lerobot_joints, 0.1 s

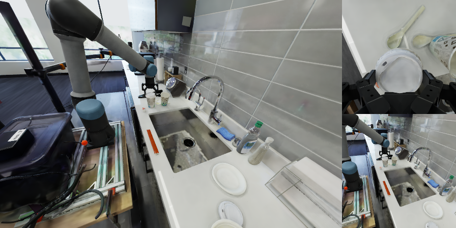R joints -155 -82 118 -127 -90 -50, 372 324 133, 0 0 -100, 97 -26 0, 77. Camera 201 -607 565, 31 77 -56, 94 -34 5
{"j1.pos": -154.7, "j2.pos": -81.9, "j3.pos": 118.4, "j4.pos": -126.5, "j5.pos": -89.9, "j6.pos": -49.9, "grip.pos": 91}

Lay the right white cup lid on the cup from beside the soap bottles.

{"j1.pos": -154.6, "j2.pos": -81.0, "j3.pos": 118.8, "j4.pos": -128.0, "j5.pos": -89.9, "j6.pos": -49.7, "grip.pos": 79}
